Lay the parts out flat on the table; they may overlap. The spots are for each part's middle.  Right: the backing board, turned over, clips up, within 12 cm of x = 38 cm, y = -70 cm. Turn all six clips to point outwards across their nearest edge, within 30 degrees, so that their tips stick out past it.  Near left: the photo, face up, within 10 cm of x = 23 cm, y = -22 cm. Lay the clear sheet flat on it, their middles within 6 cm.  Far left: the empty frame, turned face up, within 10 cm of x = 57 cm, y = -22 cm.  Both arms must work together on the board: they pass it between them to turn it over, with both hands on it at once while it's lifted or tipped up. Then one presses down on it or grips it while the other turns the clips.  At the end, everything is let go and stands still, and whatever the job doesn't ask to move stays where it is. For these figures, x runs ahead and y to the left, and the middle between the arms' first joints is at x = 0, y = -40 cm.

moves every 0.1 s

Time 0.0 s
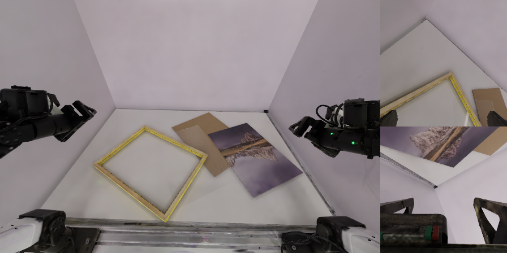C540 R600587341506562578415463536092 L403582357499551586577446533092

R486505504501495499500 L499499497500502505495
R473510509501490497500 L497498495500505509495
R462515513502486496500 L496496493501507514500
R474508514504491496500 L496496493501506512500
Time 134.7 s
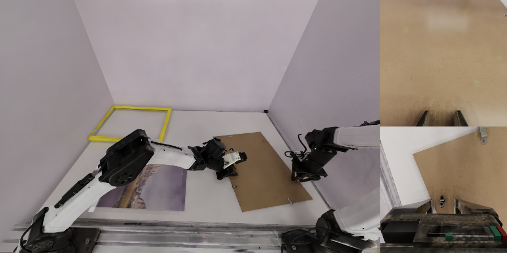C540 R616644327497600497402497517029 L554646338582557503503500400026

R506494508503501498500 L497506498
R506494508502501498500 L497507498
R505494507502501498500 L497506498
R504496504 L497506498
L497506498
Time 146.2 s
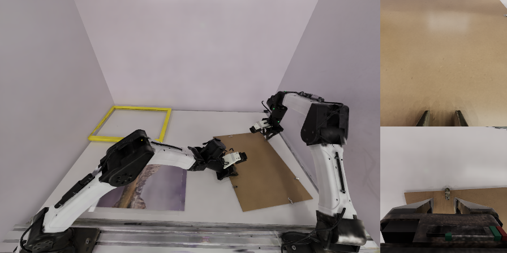C540 R611642390501600499510499400029 L555646338583556504504501400026

R471485499499566502500
R462487501499570502500
R459491501499572502500
R458495500498573502500
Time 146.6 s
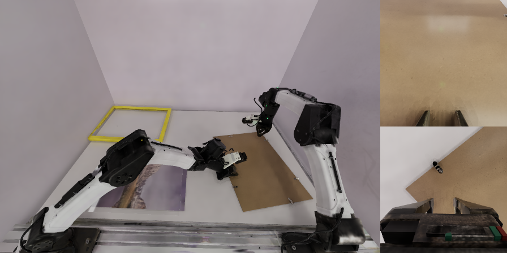C540 R598638392501600501446501416029 L555646338582556504504501400026

R457497499497573502500
R456497501498574502500
R455497501498574502500
R456499499499574503500
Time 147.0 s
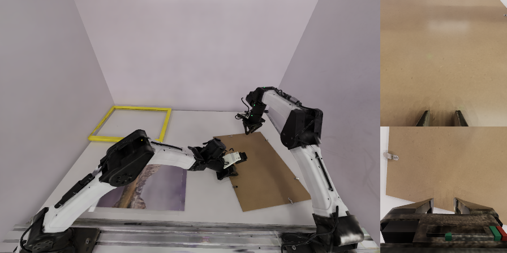C540 R583639396500600501406501465029 L555646338582557504504500400026

R457500498500574504500
R460502496501575504500
R461502501502575505500
R465504504503576505500
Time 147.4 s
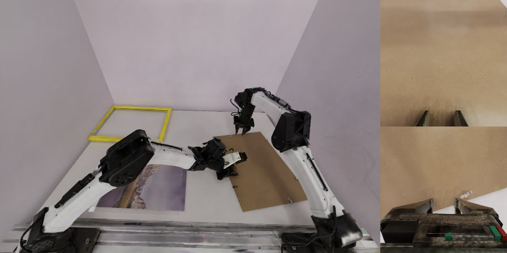C540 R570640395499600501405499530029 L555646338582557504504500400026

R468507507503577506500
R474507508503579506500
R478506510504580507500
R486501509504559505500
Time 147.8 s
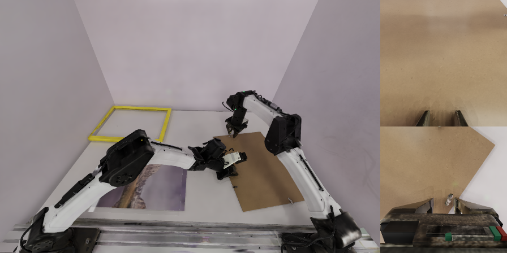C540 R562643396499600503445497584029 L555646338582557504504500400026

R493498508503539504500
R498497506502521502500
R500497505502512502500
R500497503502507501500
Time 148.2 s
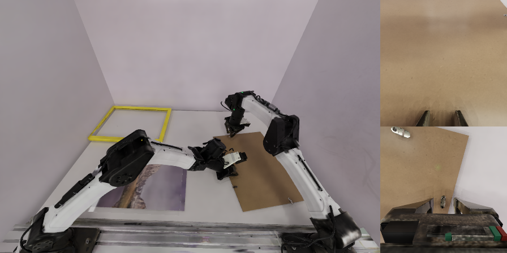C540 R560644398498600505466495594029 L555646338582557504504500400026

R501497501501504500500
R500492503
R500486506504501501500
R500487506503500501500
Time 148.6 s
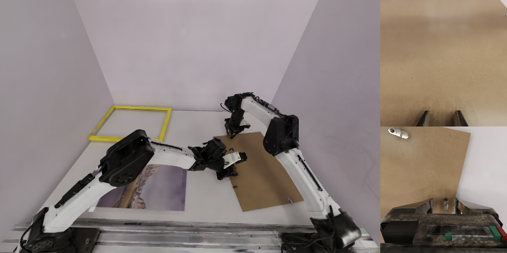C540 R560645397498600504469495595029 L555646338582557504504500400026

R500490504
R500492502
R503507494497499499500
R504516489494499498500
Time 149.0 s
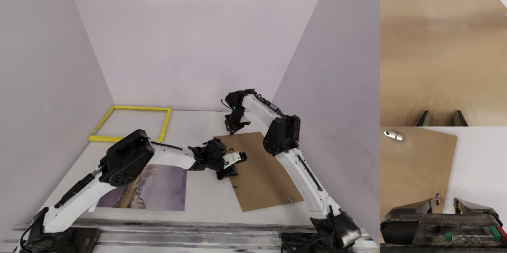C540 R560643398498600507469493595029 L555646338582557504504500400026

R503509494496499499500
R499492504
R498488508505499501500
hold
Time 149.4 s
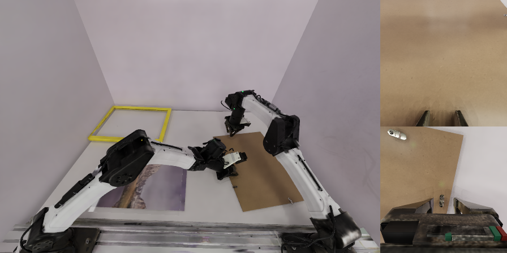C540 R560643398498600506469494595029 L555646338582557504504500400026

R501502499
R500498501
R499495503
R500495502
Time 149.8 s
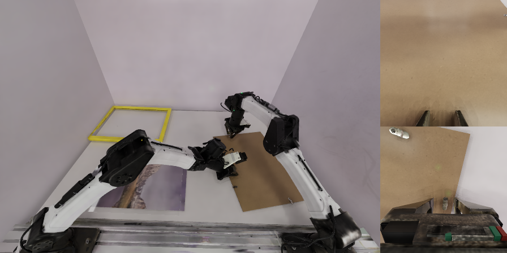C540 R560645397498600505468495595029 L555646338582557504504500400026

R500493502
R500494501
R500496501
hold
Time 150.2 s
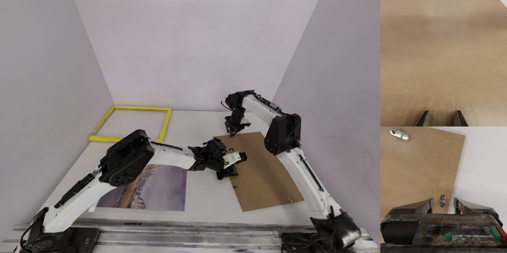C540 R560642398498600507468493594029 L555646338582557504504500400026

R501503499
R501503499
R501503499
R501503499
R500503500
R501506500
R502509501499500500500 L499502499
R502512501 L499502499
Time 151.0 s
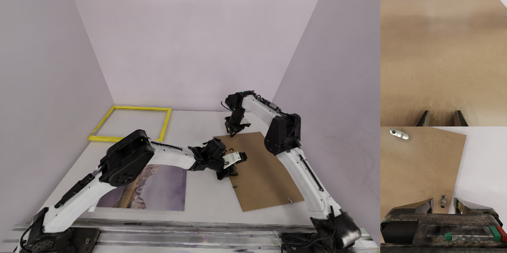C540 R560643398498600506468493595029 L555646338582557504504500400026

R502514501498500499500 L499502499
R502517501 L499502499
R502517501 L499502499
R503525498496500499500
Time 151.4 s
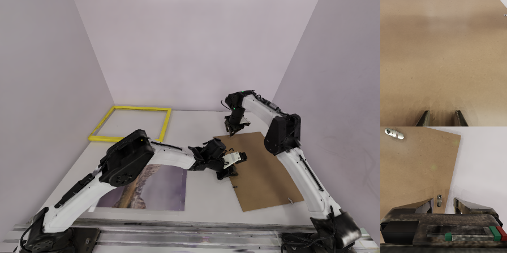C540 R560643399497600508468492594029 L555646338582557504504500400026

R503531496494500498500 L499502499
R503527498495500499489 L499502499
R503526498496501499489 L499502499
R504523494495501498479
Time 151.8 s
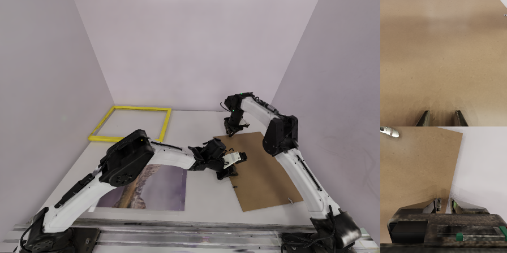C540 R560646400497600507468492594016 L555646338582557504504500400026

R504519494495501499486
R503519496496501499493 L499502499
R503518497496501499500 L499502499
R503518497496501499500
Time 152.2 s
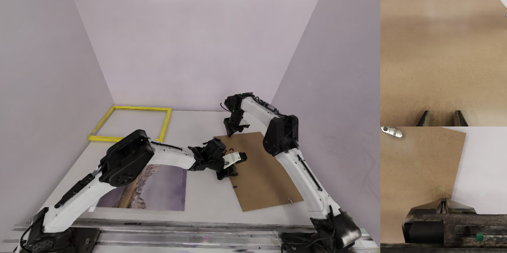C540 R560646399498600507468493594002 L555646338582557504504500400026

R503517497497501499500 L499502499
R502516497497480498500
R502515498498459496500 L499502499
R502514498499440495500
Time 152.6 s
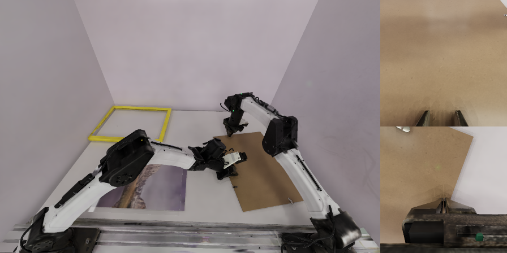C540 R559646399498600507451493587002 L555646338582557504504500400026

R501513498500430494500
R501512497500425493500 L499502499
R501511498501423493500
R501510498501422492500
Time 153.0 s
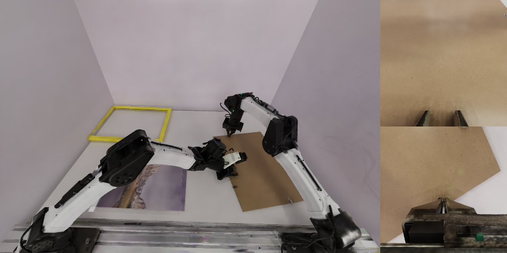C540 R558646399496600507411494545001 L555646338582557504504500400026

R501509499501421492500 L499502499
R502507500501441494500
R502505500501462496500
R502503499500480497516
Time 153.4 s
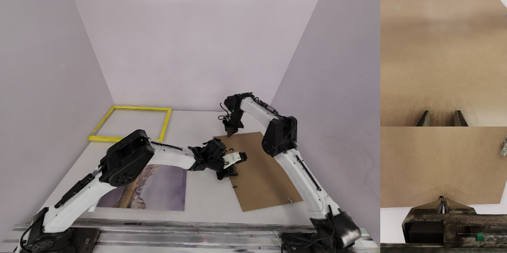C540 R558646398496600507401497485004 L555646338582557504504500400026

R502501499500490498516
R503497499500494498521
R503493499501497498511
R503487499502498499509
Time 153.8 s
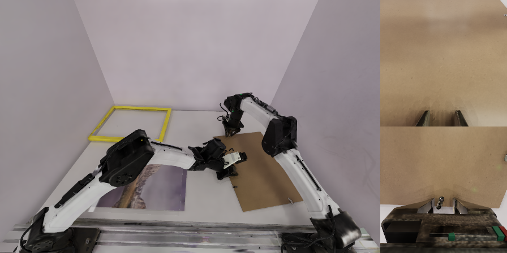C540 R558647398497600506402498479027 L555646338582557504504501400026

R502479500503498500500
R495473492501502501500
R488467484500506501500 L499502499
R478467470496507499500
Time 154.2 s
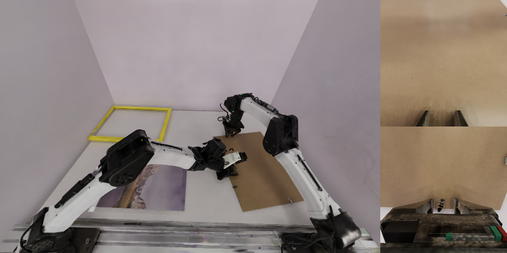C540 R558647396498600504402499482029 L555646338582557504504501400026

R469466459493508498500
R459470454495507499500
R457474450497507500500
R465480456501510501500
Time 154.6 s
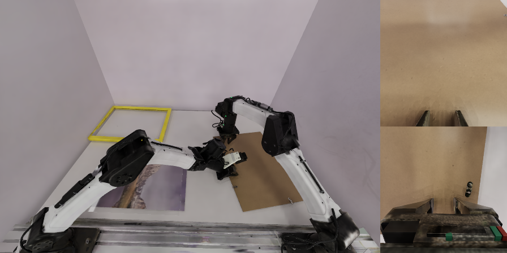C540 R549646380504600493401503486029 L555646338582557504504501400026

R468485470505512504500
R476488489507510505500
R479485501508508507500
R481485505506504507500
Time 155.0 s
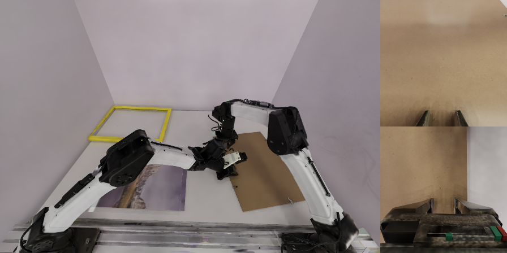C540 R547647374506600493400506494029 L555646338582557504504501400026

R481485504506502506500
R481485504506501506500
R481484505506500506500
R481485505506500507500
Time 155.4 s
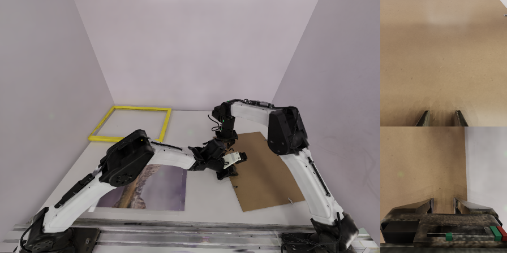C540 R547647374507600494400507497029 L555646338582557504504501400026

R482485505505499507500
R483487504504499507500
R487490502503498505500
R504494499
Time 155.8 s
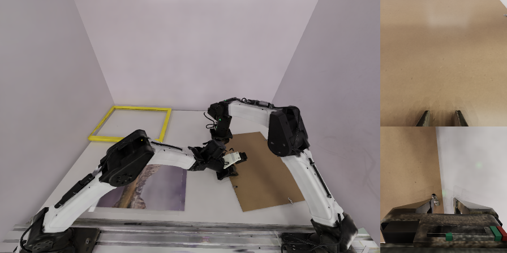C540 R537644375497600500400497494029 L555646338582557504504501400026

R516498500498502496500
R521500501497503495500
R518501500498502495500
R513501498498501496500
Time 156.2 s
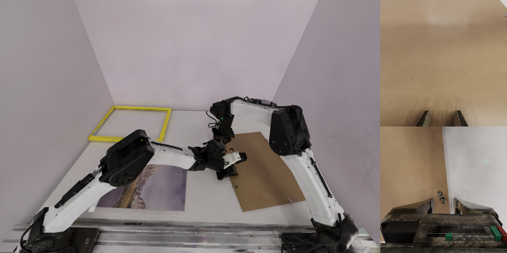C540 R540643376498600499400498496029 L555646338582557504504501400026

R506501497499499496500
R502501497
R500501498
R498501499
